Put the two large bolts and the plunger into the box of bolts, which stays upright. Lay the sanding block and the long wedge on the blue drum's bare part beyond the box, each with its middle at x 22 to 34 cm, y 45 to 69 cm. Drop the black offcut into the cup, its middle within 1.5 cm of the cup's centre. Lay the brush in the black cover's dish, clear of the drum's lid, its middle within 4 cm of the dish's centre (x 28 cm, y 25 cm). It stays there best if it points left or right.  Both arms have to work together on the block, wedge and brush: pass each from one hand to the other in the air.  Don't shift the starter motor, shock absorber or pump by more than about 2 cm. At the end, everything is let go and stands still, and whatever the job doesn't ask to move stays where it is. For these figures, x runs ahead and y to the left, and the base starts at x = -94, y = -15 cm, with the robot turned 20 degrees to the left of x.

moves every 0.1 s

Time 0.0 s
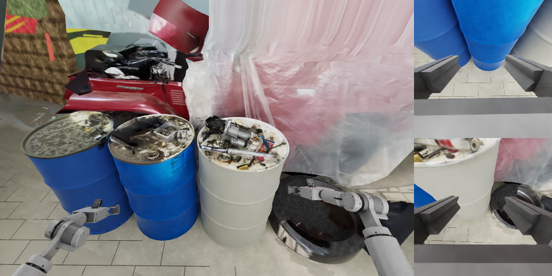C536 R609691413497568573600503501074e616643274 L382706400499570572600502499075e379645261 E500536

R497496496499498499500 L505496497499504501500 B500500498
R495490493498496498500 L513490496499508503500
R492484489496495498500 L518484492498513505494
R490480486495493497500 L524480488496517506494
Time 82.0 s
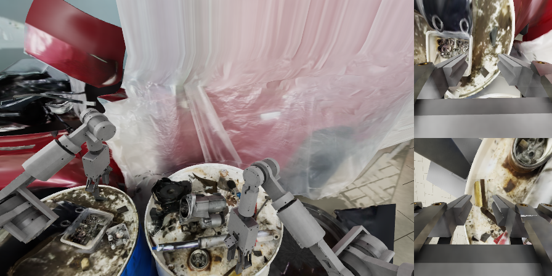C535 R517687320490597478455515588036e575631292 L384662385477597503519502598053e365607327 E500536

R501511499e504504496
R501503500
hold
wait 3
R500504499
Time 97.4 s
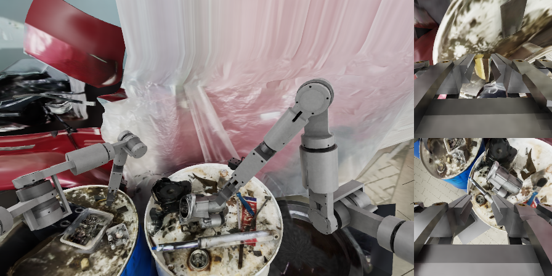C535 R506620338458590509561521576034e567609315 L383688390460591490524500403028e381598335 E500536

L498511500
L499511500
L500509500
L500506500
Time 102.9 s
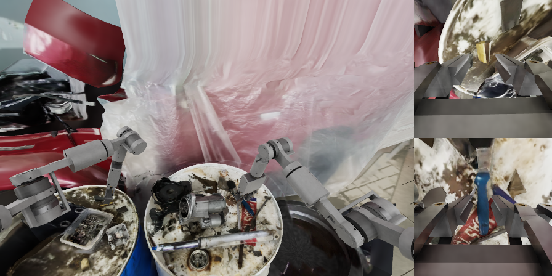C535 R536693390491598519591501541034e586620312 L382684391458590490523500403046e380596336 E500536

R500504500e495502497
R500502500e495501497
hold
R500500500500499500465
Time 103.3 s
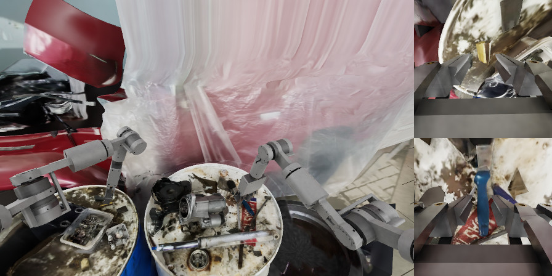C535 R536694390491598519591500541034e585621311 L382684391458590490523500403046e380596336 E500536

R500500500500499500465
R500501500500500500477
R500501500500500500477
R500500500500500500477
R500490501
R500480501
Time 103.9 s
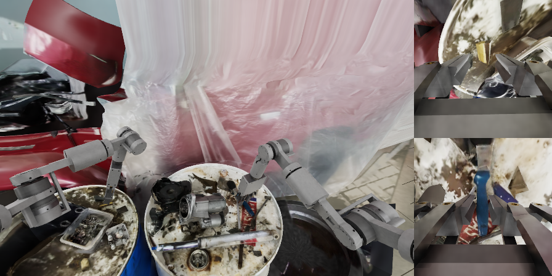C535 R536693389491598518591500542024e585621311 L382684391458590490523500403046e380596336 E500536

R499473497501498501490
R498469493501496502490
R497465483502493503490
R496461474504490504490
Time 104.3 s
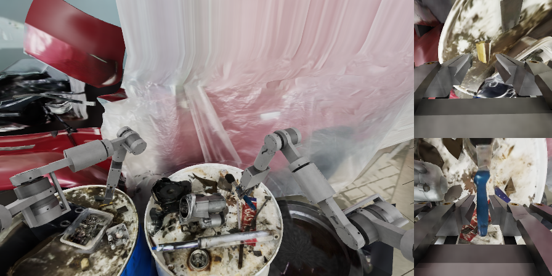C535 R535679386487597520588502548024e586621312 L382684391458590490523500403046e380596336 E500536

R495462472504489504490
R495463473504489504490
R497472479503492504490
R498480485502494503490
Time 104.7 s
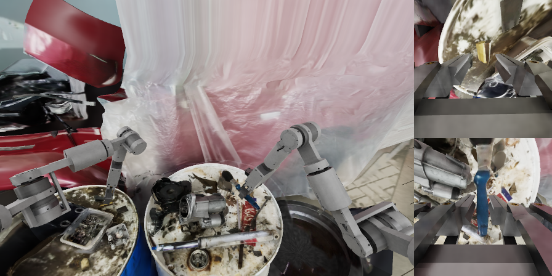C535 R532663374477594524579504562024e591624308 L382684391458590490523500403046e380596336 E500536

R499490493501497501490
R500498498
hold
hold
R479486485501497501490e487498500
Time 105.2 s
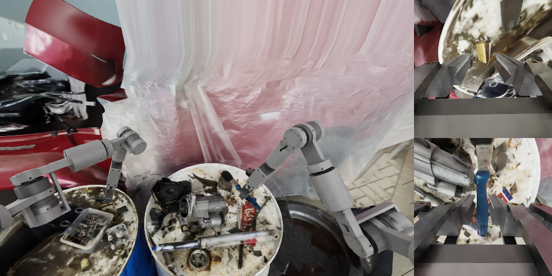C535 R531660372476594523577504563024e589624308 L382684391458590490523500403046e380596336 E500536

R438454450504490502490e459491500
R417433422507485503490e440484498
R440447433506487502490e451485496
R476478471503494501490e478493497
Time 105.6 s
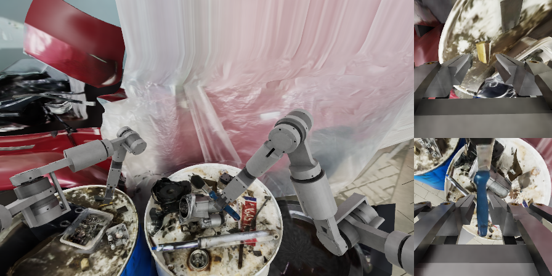C535 R505639347469591526565500576024e572619308 L382684391458590490523500403046e380596336 E500536

R495495495
R500500500
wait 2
L525490503499502495500e509494504
L587460506497510483500e528479512
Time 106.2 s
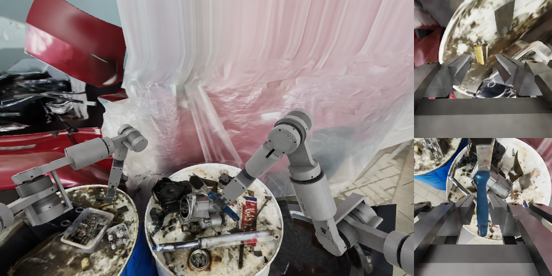C535 R504639347469591526565500576024e571619308 L392679390464593489520496402046e383594337 E500536

L651417502495520472500e549460518
L600440500497514482500e534472512
L604423487498520480500e537466509
L640381463496533472500e551450508
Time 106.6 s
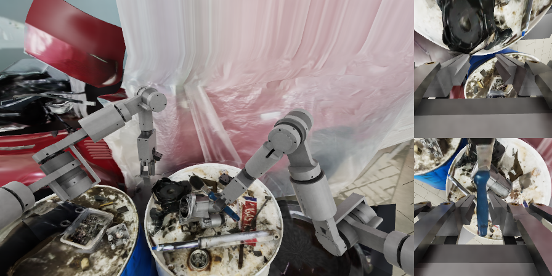C535 R505639347469592526565500576024e571619308 L445644385496599488485488402046e400579342 E500536

L587421474499521483500e534465504
L559437471499518489500e527471500
L552440468499519489500e526473499
L527468485501509494500e512486499
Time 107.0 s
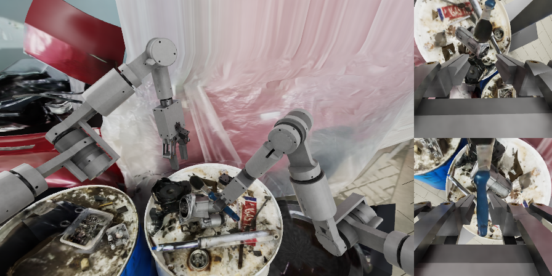C535 R505639347469592526565500576024e571619308 L473616372511598486457492410046e413566342 E500536

L503495498
hold
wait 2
L522514487500508496500e505512496
L564538459499522486500e513535489
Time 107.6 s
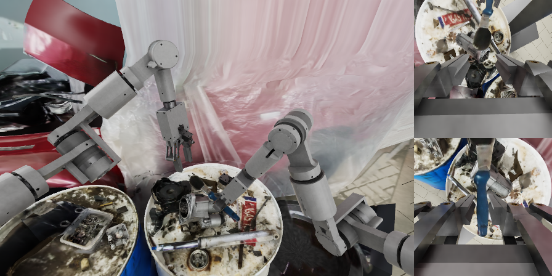C535 R505639347469592526565500576024e571619308 L476618370513598485452493412046e414567342 E500536

L570540450498524484500e513540487
L532519473498511492500e506520493
L504504494
hold
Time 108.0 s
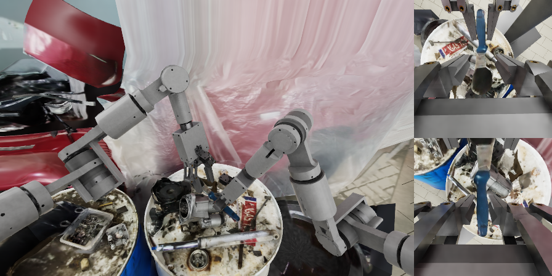C535 R505639347469592526565500576024e571619308 L493628357524595479434500425046e417578338 E500536

hold
hold
R498492499
R495485499
R495484501
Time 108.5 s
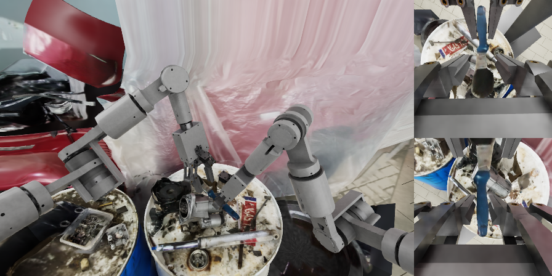C535 R504635347470592526566500576024e569617309 L493628357524595479434500425046e417578338 E500536

R496485503
R497487503
R496488503
R498493502
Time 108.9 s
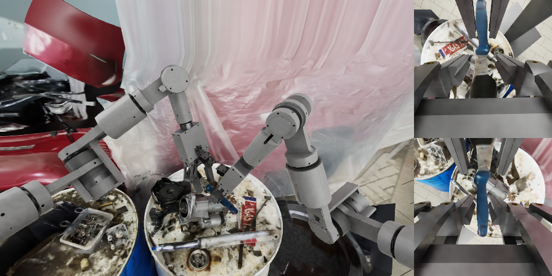C535 R503630348470592526566500576024e567613312 L493628357524595479434500425046e417578338 E500536

R499498500e501496505
Re501497504
hold
hold
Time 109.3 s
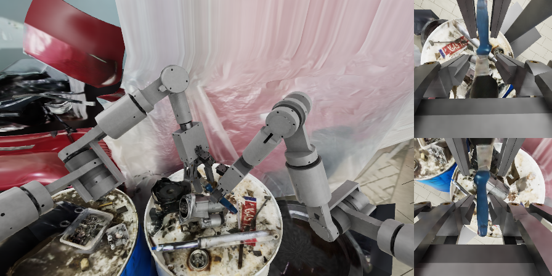C535 R502630348469592526566501575024e567612313 L493628357524595479434500425046e417578338 E500536

hold
L500500500500500500460
L500500500500500500460
L501500500500500500467
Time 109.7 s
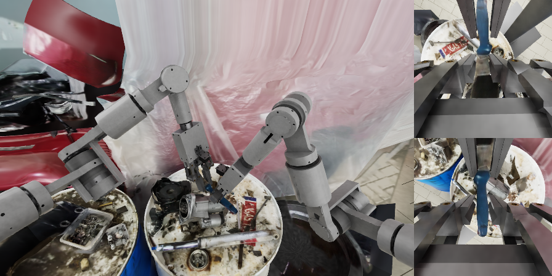C535 R502630347469592526565500576024e567612313 L493628357524595479434500425022e417578338 E500536

L500500501500500500480
L500500500500500500480
L500500500500500500480
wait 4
R500500500499500500516
R500500500499500500516
R500500500500500499515
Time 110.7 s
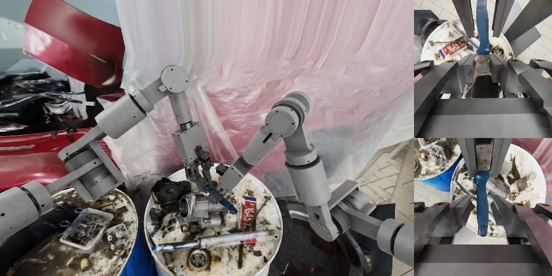C535 R502630348470592525566501575035e567612313 L493628357523595479433500425022e417578338 E500536

R500500500500500499506
hold
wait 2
R504493497
R507486494
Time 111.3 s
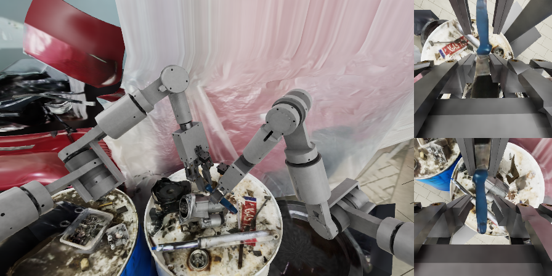C535 R504628347471592525566501575037e566611314 L493628357523595479433500425022e417578338 E500536

R510483490
R513482488
R512486490
R509490492
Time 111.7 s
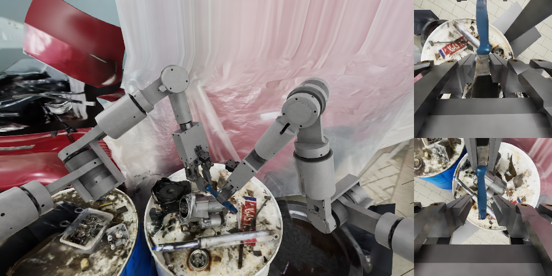C535 R509621342471592525566501575037e565608315 L493628357523595479433500425022e417578338 E500536

R504495496e504497505
Re505499504
hold
hold
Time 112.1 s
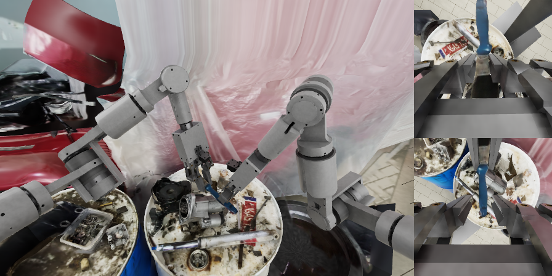C535 R509620341470592525566501575037e566607316 L493628357523595479433500425022e416579338 E500536

hold
L499503505501497498490e495507500
L493509518503491494490e479523499
L484513532504485489490e463539497
L474513540505481486490e453547492
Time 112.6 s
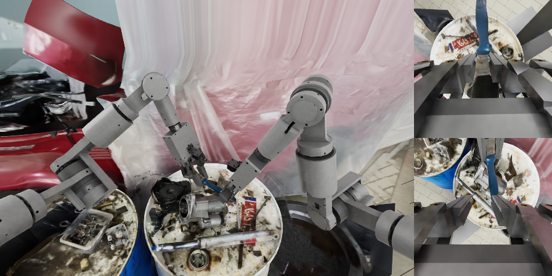C535 R509620341470592525566501575037e566607316 L489631367538592488448511416022e407588337 E500536

L469511539506481488490e455543488
L475507527504487493490e470528490
L489503511502495497490e488511496
L498501501
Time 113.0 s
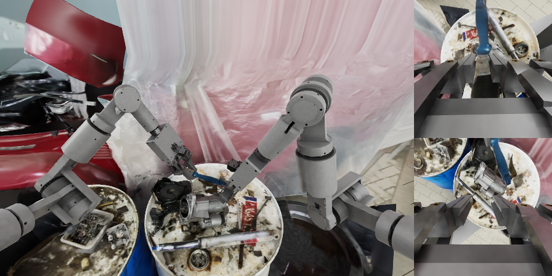C535 R509620341470592525566501575037e566607316 L481633376547588499463519409021e395599335 E500536

hold
hold
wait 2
L497506504500498500490e497505498
L490520512502494497490e486519490
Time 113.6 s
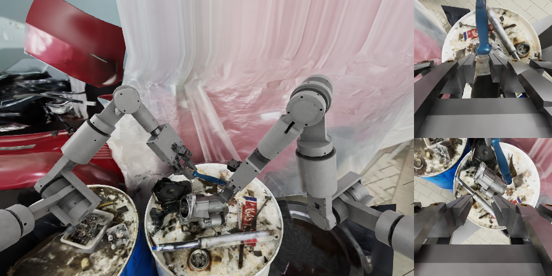C535 R509620341470592525566501575037e566607316 L481635378549587502465521409021e393602333 E500536

L479537519504490495490e473535478
L465551523505487495490e463544468
L454554524507485495490e457546459
L446552520508485497490e455543453
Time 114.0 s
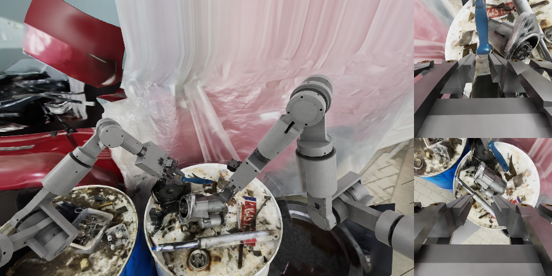C535 R509620341470592525566501575037e566607317 L466655388553582520487532406021e378618320 E500536

L445546514508487498490e459535453
L453532508507490499490e467524460
L469519503504494500490e479513475
L487508500e492504491
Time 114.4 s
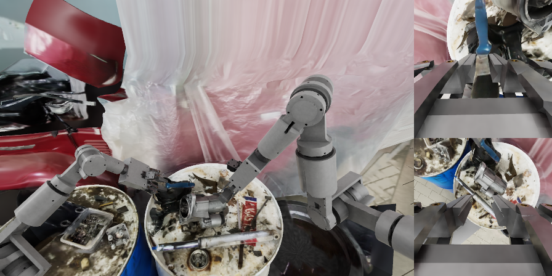C535 R509620341470592525566501575037e566607316 L449667392551579533499539408021e366628306 E500536

L498502500
hold
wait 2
L501505500
L501510500
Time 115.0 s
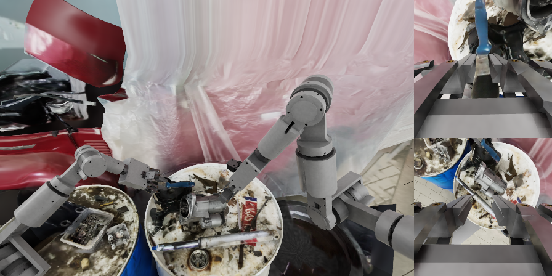C535 R509620341470592525566501575037e566607316 L449667392551579534499540409021e365628305 E500536

L501510500
L501510500500500501490
L501508500
L500505500
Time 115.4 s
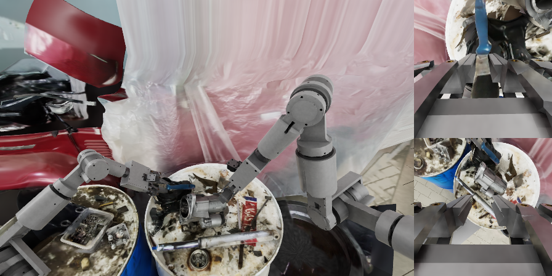C535 R509620341470592525566501575037e566607316 L449671393551579534499540409021e366629304 E500536

L500504500
L500504500
L500503500
hold
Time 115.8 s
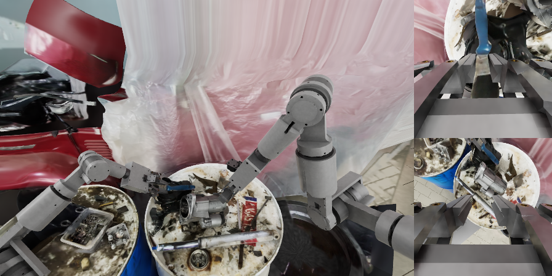C535 R509620341470592525566501575037e566607316 L449672393551579534499540409021e366629304 E500536

L500500500500501500516
L500500500500501500516
L501500500500500500514
hold
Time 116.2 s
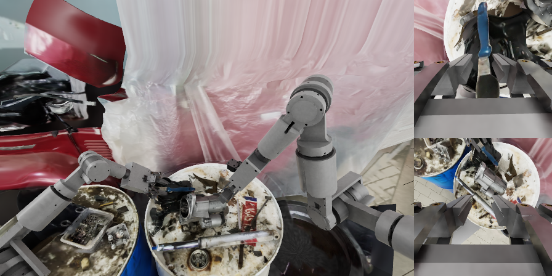C535 R509620341470592525566501575037e566607316 L449672393551579534498541409035e366629304 E500536

hold
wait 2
L499489500
L498479501
L496469499501500500513
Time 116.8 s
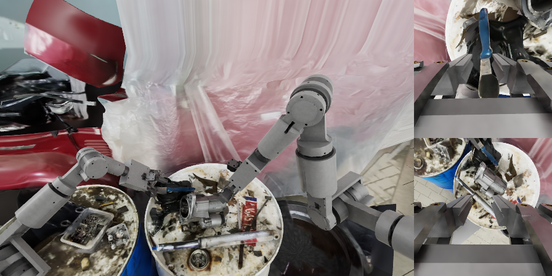C535 R509620341470592525566501575037e566607316 L449667392550580534498540409037e365628306 E500536

L493463496500500500513
L492463495500500500521
L492464495500500500514
L494472496500500500514
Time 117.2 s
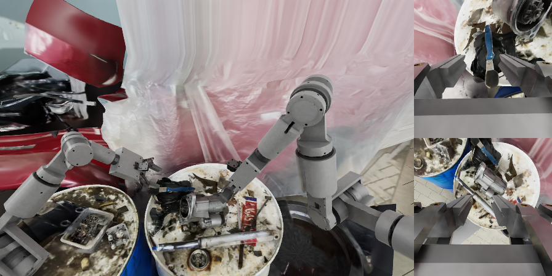C535 R509620341470592525566501575037e566607316 L446653390550580534498540408058e363624310 E500536

L496480497501500500507
L498490498500500500505
L500498500
hold
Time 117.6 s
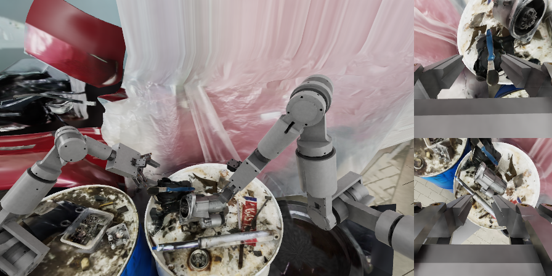C535 R509620341470592525566501575037e566607316 L445648389551579534498541409064e363622312 E500536

hold
hold
R503509501498502500500e504506497
R510533504494510499500e512520490
R520562506488520498500e522535480
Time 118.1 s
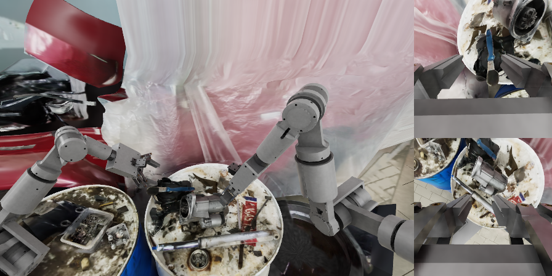C535 R512630343473594522574505567037e570613313 L445648389551579534498541409064e363622312 E500536

R532585503485527496500e530544470
R543600495484530493500e535547462
R551604486485530490500e536544457
R554595478488526489500e534537457
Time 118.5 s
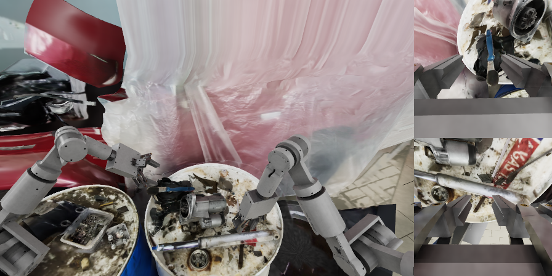C535 R530671340491599508596507527037e583630298 L445648389551579534498541409064e363622312 E500536

R548575476491519490500e528527463
R531545483495511494500e517515476
R512517493498504498500e507506490
R502504499
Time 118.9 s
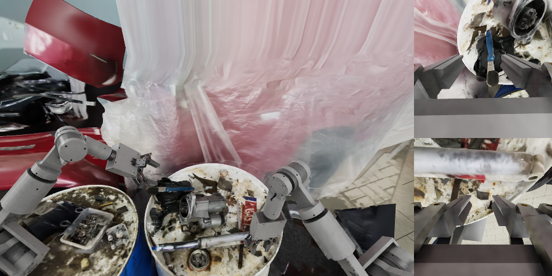C535 R541688333499600501599500513037e589637288 L445648389551579534498541409064e363622312 E500536

hold
hold
hold
R501507501e502502497
R502519503e505504493
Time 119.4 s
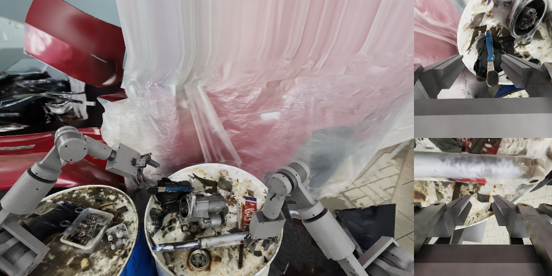C535 R540690334499600502599501512037e590637288 L445648389551579534498541409064e363622312 E500536

R503522503e506504493
R502511501e504502496
R500502500
hold
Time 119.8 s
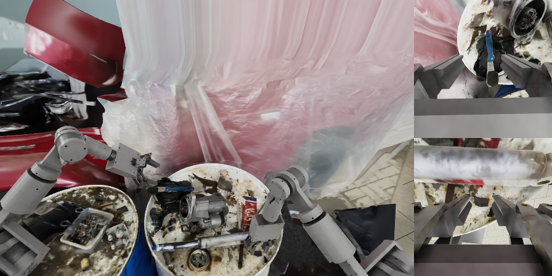C535 R541694335499600502599501512037e591638286 L445648389551579534498541409064e363622312 E500536

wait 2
R500501499
R500503498
R500503498
R500503498
R500502498
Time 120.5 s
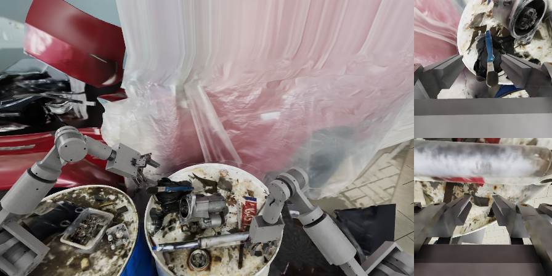C535 R541695334499600502599501512037e591639286 L445648389551579534498541409064e363622312 E500536

R500503499
R500503500
R500503500
R500503500
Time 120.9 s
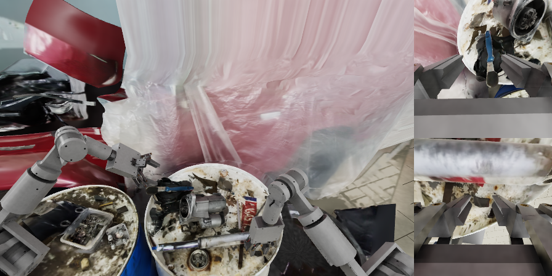C535 R541696334499600502599501512037e591639285 L445648389551579534498541409064e363622312 E500536

R500503500
R500503500
R500500500
R500500500
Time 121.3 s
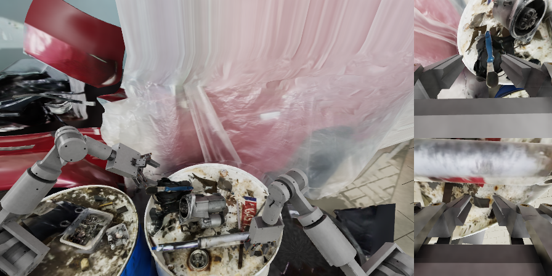C535 R541696334499600502599501512037e591639285 L445648389551579534498541409064e363622312 E500536

R500500499
R500499500
hold
R501500500500500500486
R501500499500500500486
R500500499500500500489
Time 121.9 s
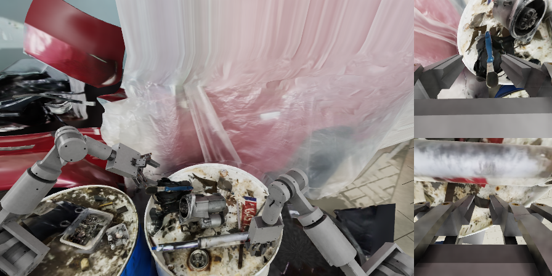C535 R540696334498600503599502513025e591639285 L445648389551579534498541409064e363622312 E500536

hold
hold
hold
R501500500500500500475
